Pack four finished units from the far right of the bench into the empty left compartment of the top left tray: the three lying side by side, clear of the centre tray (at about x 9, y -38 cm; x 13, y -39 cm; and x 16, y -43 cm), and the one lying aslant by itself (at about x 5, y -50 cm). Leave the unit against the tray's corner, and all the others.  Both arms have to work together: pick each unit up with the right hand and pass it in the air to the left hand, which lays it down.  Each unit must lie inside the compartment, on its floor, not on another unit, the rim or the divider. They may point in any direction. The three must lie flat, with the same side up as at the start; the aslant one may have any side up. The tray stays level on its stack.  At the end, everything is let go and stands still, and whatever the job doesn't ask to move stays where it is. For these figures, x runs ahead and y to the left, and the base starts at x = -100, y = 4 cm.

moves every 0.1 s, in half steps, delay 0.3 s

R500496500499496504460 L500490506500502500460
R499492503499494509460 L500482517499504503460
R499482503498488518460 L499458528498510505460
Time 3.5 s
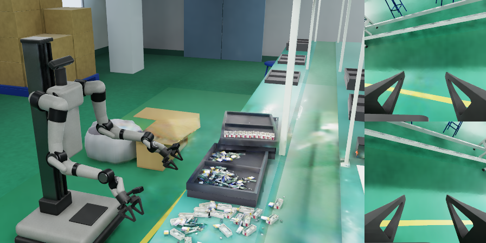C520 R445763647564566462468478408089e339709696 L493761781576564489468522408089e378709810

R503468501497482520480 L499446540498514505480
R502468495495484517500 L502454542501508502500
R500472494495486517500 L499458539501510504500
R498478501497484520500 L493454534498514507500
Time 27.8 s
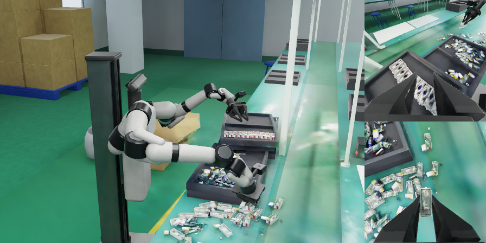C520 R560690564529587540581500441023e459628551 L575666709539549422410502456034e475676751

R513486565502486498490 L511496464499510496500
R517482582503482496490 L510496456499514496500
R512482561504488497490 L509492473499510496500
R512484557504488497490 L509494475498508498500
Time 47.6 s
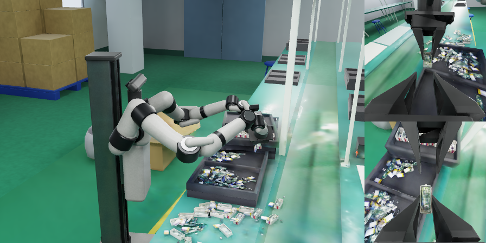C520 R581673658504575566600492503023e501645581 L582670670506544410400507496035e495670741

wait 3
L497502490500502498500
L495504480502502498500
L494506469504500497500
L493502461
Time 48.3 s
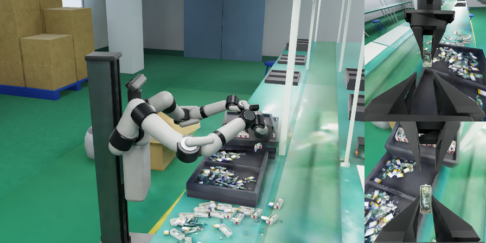C520 R581673658504575566600492503023e501645581 L582670669506544411400507497035e495670741

L493502463
L498506470
L499506480
L500502486
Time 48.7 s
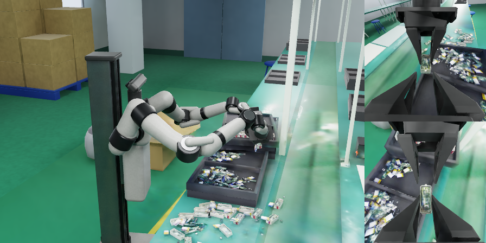C520 R581673658504575566600492503023e501645581 L581672663506545411400509497035e496671740

L501500494502500498479
L499498496502500498479
L500498500500500500489
L500498500500500500492
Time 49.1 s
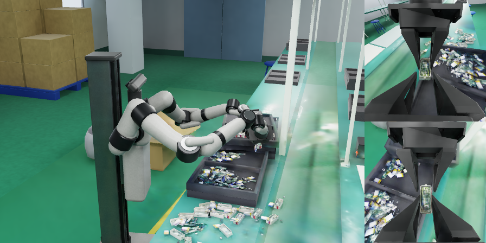C520 R581673658504575566600492503023e501645581 L581673660506546411400509497024e497672739

L500498498500500500492
L498496498500500500492
R500500500500498500514
R500500500500498500512
R500500500500498502510
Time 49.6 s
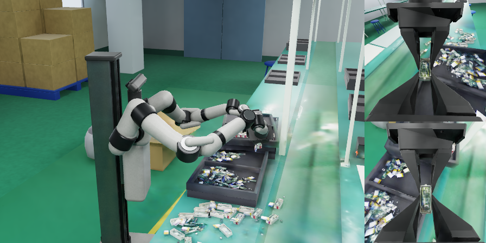C520 R581673658504575565600492503023e501645581 L581672660507546411400509497023e497671739

hold
hold
hold
R499488492
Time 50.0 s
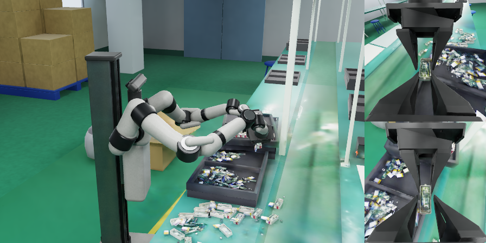C520 R581673658504575565600492503034e501645582 L581672660507546411400509497023e497671739

R498474486
R491466463500504500500 L500496516
R484464440498508500500 L500492530500496500490
R485478449498506500500 L500492528
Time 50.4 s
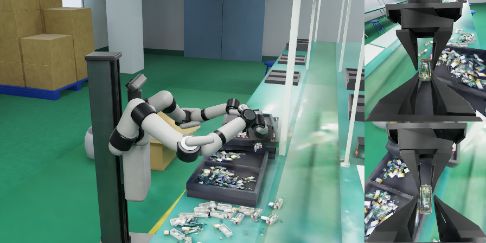C520 R581671657503576565600493504034e500644580 L581672660506546411400509498023e497671739

R484496452496508502500 L501498542500492502490
R475510449497508504500 L504500562501488506490
R472514441496510503500 L506498578503484506490
R479524432497514504500 L508502576503482506490
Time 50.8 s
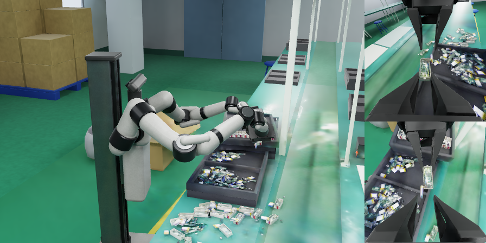C520 R579667647506577564600492499034e496642574 L581670665509545411401510495023e495670741

R480518438498512502500 L510508573501480506490
R480514442498512502500 L512510575501478506490
R487510461498508502500 L509510551501484504490
R487512461498508502500 L508508549501484504490
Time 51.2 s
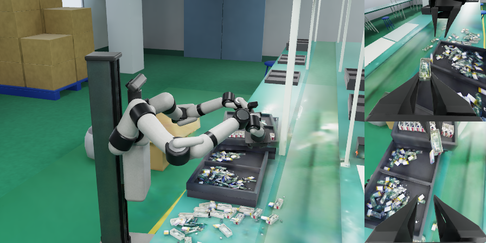C520 R573670635508578561600495493034e490642567 L583668680519546414402508482023e491670745

R482510456498510500500 L510506563501480504490
R479514446496512501500 L514506579503476504490
R486512457498508502500 L509508551501484504490
R485510464498508502500 L509508551501484506490
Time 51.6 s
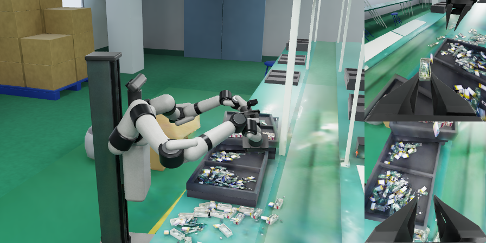C520 R570672625512580559599495487034e484641561 L586668693531547418405507468023e487670748

R483510460498508502500 L513508567501480506490
R480512452496510503500 L519504584501474504490
R489510461498508502500 L511508555499484504490
R488510467498506502500 L509510553499484504490
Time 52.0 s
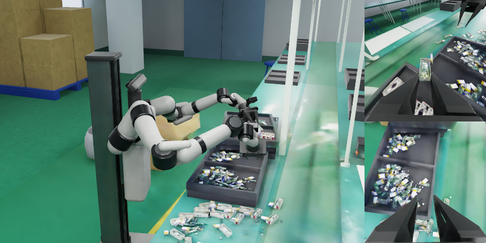C520 R567674619513581557598497483034e479640557 L588668702539549422409506459023e485670750

R485510462498508500500 L513506567501480504490
R480512452498510500500 L517506582501474506490
R487510465498506500500 L512508557501482504490
R488510469498504500500 L509508555501482504490
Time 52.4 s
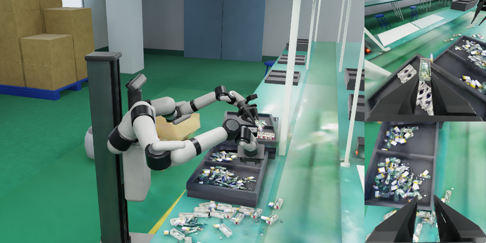C520 R564676610515582555597498477034e474639554 L590668714547549427415504448023e483670751

R486508468498506500500 L513506569501480504490
R482510456498508502500 L516504587501474506490
R488508469498506500500 L510504559501482504490
R486508474498504500500 L510502557502484502490
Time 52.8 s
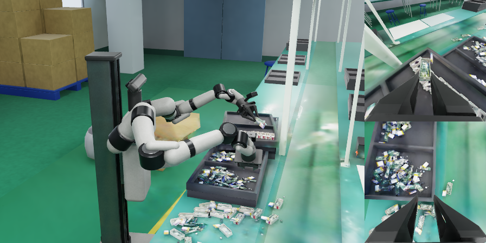C520 R561678603516583553596499473034e468638552 L593669725555550433422502437023e482669752

R486508470498506500500 L513502569502480502490
R485510460498508500500 L517500586503474504490
R488506473 L512496557500482502490
R489506477498504500500 L509498555500482502490
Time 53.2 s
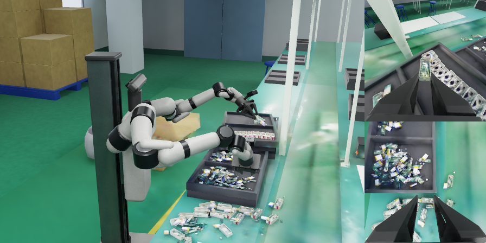C520 R559681594518585550595499467034e463636550 L596670739563553443432501426023e482668752

R488508471498506500500 L511504567501480504490
R485510464498506500500 L515502585501474504490
R489508475 L510498557500482502490
R491510479500504500500 L509502551501484504490
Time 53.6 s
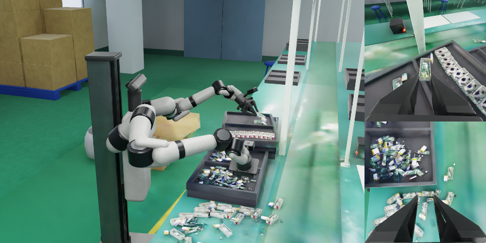C520 R556682589519585549593500464034e460634549 L598669749568554450441500419023e483666752

R491512477500506500500 L513506565501480506490
R488518469498508500500 L515504583503476504490
R491512481 L509496553502484502490
R492516485498504500500 L509502553500484502490
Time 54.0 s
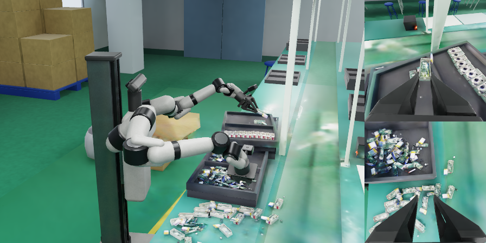C520 R554684583520586547592500461034e457632548 L600669762573555460452499412023e485663752

R490522485498504500500 L512510563501480504490
R489526479498504502500 L513510581501474504490
R490520489 L510502545500486502490
R492526489500504500500 L507524525500494500490
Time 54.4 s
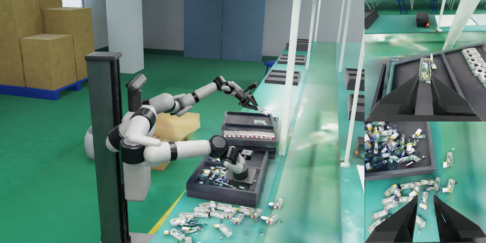C520 R553687578522587544590499457034e454631548 L602670774576558471465499406023e488658751

R492536485498506500500 L507556523500494500490
R490536487 L503562522500492502490
R493536493500504502500 L497562508499496504507
R497540492 L496550503
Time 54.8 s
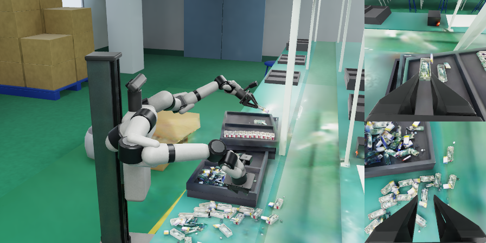C520 R551693575522588543589500455034e453631547 L604674783579557478473500404023e490657750

R497546492498504502500 L493544505
R497546494 L489544506
R500534498500504500500 L489540506
R500530500 L488544504
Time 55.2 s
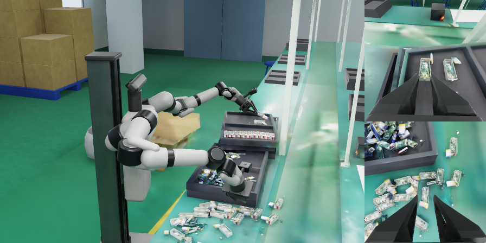C520 R550699574522588542589501453034e453633547 L604682783578558479474499403024e490661749

R500524500 L490534503498500502514
R502518502498502500500 L492530503499500504512
R502514502 L492508503498498502508
R500512502 L493486505
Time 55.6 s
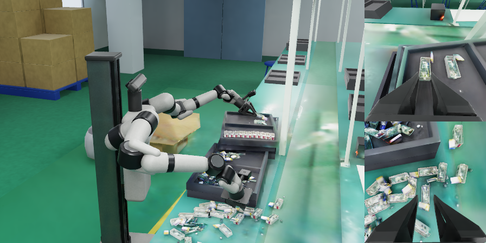C520 R550705573522588542588501452034e453635547 L603685783579557478473500404027e489663749

R498508500 L492470503
R498506500 L491464507
R500504500 L493466505
R500504500 L492478503
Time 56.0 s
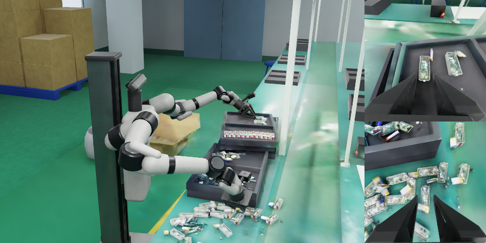C520 R550706574522588541588500452034e454636547 L602685784578558479474500403035e488664750

R500504500 L494478501
R500504500 L496482501
L496484501
L496484501
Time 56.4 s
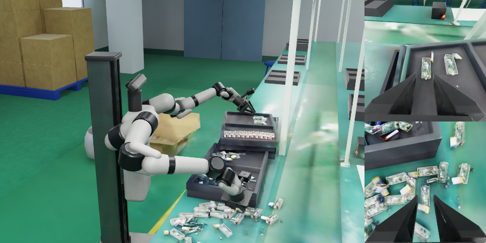C520 R550706574522588541588500452034e454637547 L601680784578559480475500403035e487662751

L494482501
L496480501
L496488501
L498496500
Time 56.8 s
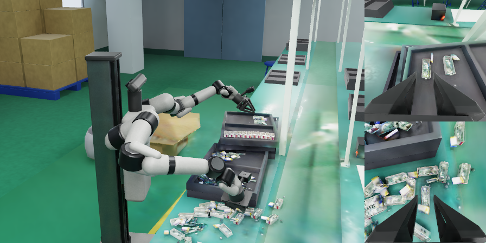C520 R550707574522588541588500452034e454637547 L600677785578559480475500403035e487661751

hold
hold
hold
L498504498
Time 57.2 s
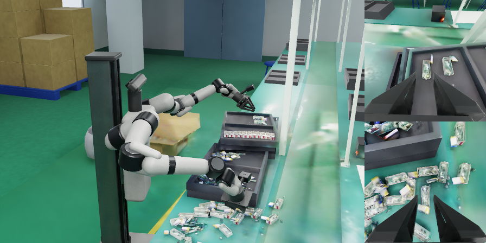C520 R550707574522588541588500452034e454637547 L600675785579558480475500403035e487660751

L498502500
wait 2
R500514500 L494490487500506500507
R500528500 L490482473500512500507
R500532502 L486474453500518498500
R500528502 L482476440499522496500
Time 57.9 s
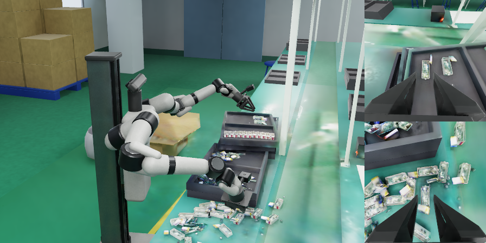C520 R551707573523588541587500451034e454638547 L600675784578558478473499404037e486660752

R502520502 L481484436500522498500
R500516502 L483496434500522500500
R501510504 L485500429498522498500
R503506504 L487500429498522498500
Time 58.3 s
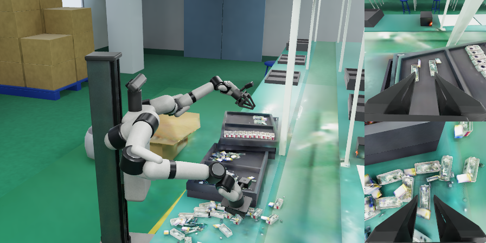C520 R550713573522589540587501451034e455640547 L597668772576556466460500409041e483662753

R502504502502500498479 L487502429498522498500
R502502502502500498479 L486504427500524498500
R500500500502500500490 L489502431499522496500
R500500500500500500491 L489504431497522496500
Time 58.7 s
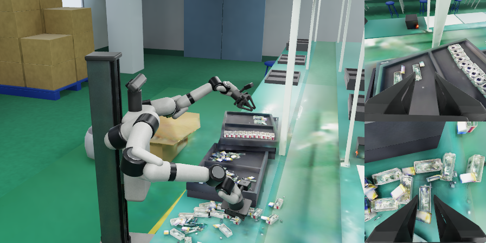C520 R550715573523589540587500451024e455641547 L594667757569555453444500417041e480665754

R500500500500500500491 L489500429497524496500
R500500500502500500491 L489500435497520496500
R500488500 L491500433499520496500
R500474500 L490504427497524496500
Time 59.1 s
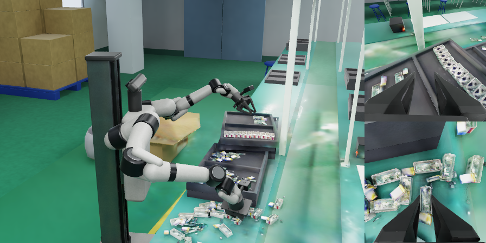C520 R550715573523589540587500451023e455641547 L591667744563553443433499425041e479667754

R501470504 L491502435497522496500
R502446500500496498490 L492502437497520496500
R501422504502492498490 L489500433499522496500
R503420504501492496490 L489500435499520496500
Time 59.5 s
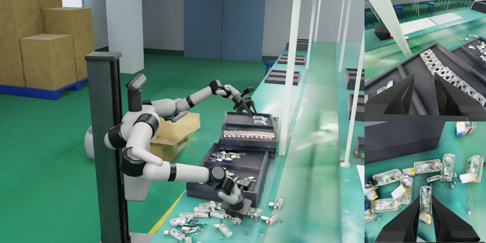C520 R550713573523588541587501450023e454639547 L589667731555551434423500436041e479669753

R508424515501490496490 L492498441499518496500
R508428529504486497490 L492496441497518496500
R511420537506486497490 L490496437497520496500
R508444527504490497490 L495496460499512496500
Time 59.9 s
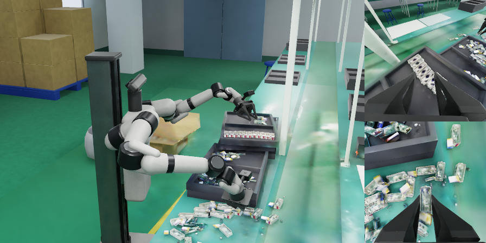C520 R551702572522588542588500453023e453635547 L588667721548550428416501445041e480670752

R512462543504490497490 L495496462499512496500
R516472560504488497490 L494498454498516498500
R523464580506484497490 L490498441498520498500
R517466554503488496490 L495496460499512496500
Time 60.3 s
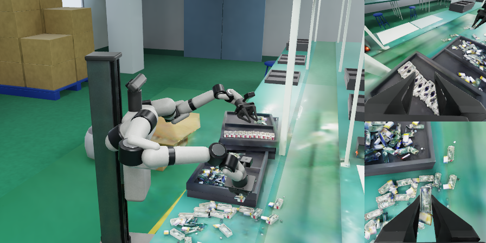C520 R553691579521586547591500459023e455634547 L586667711541548423411502454041e482670751

R519472554503488496490 L495492462499512494500
R520480562502488498490 L494498456499514496500
R527476579506486497490 L491498447497516496500
R516480556504490497490 L495496462499512496500
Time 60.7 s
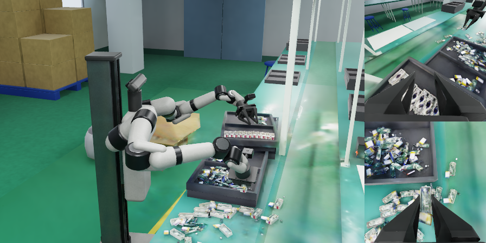C520 R556688588519585550594499465023e460638548 L585667704535547419408503462041e483669751

R515484552502490498490 L495496464499512496500
R520484558502490498490 L495498458500514498500
R524476577506486497490 L494498452499514496500
R515480554504490499490 L496498466499510496500
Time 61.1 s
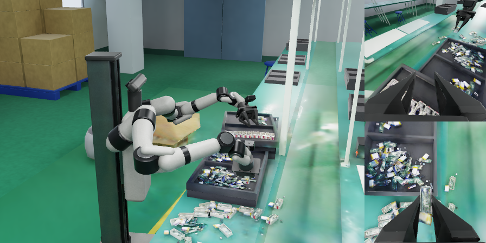C520 R561685601517583553596498473023e468642551 L583667695527546415404503471041e485669750

R517482550502492498490 L498498468499510496500
R520482560502490498490 L497502460500512498500
R524478576504486497490 L496500454497514496500
R515482556504490499490 L498498470499510496500
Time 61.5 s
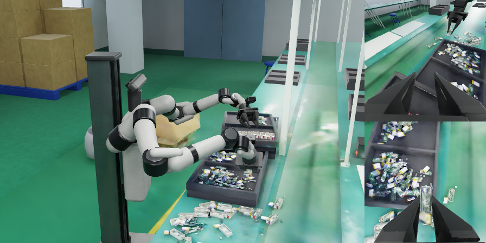C520 R565683611515582556597497478023e474645554 L582667689522546414403504477041e487669748

R515480552504492497490 L498502472500508498500
R518482560502490498490 L500504468500510498500
R524480574504486497490 L499506460497512496500
R513480557504490499490 L501502474498508498500
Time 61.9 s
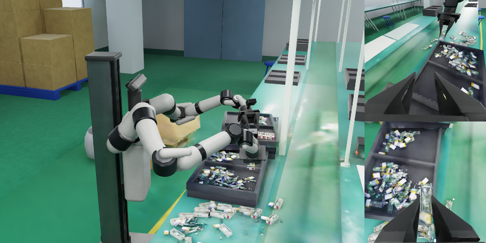C520 R569680622513580559599496484023e482647559 L581667682516545412401505485041e490669747

R515480553502490498490 L501502478500506498500
R518480560502488498490 L503506477500506498500
R522478574504486497490 L502508469500508498500
R512480559504488497490 L501506480500506498500
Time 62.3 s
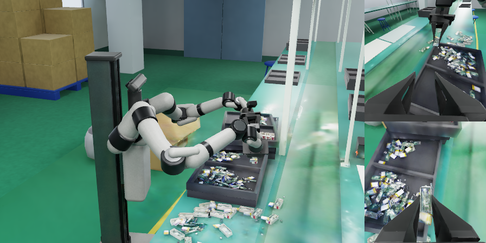C520 R574678634510578561599496489023e490649567 L581668676510544411401506491041e492669744

R513482551501490496490 L502502486
R512484549502490498490 L503502490500504498500
R512482549502490498490 L502504488
R506482546502490498490 L503504490
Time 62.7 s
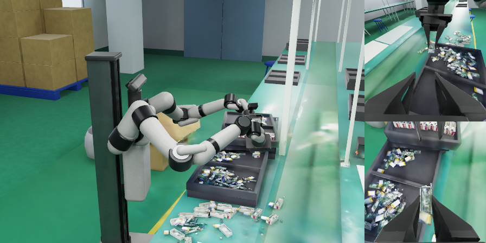C520 R577676644508577563600494495023e495649573 L581668673508544411400506494041e494670743

R506484533502492498490 L503504492
R505488524502494498490 L503504492
R503488522 L503504494500502498500
R503488520 L501504496
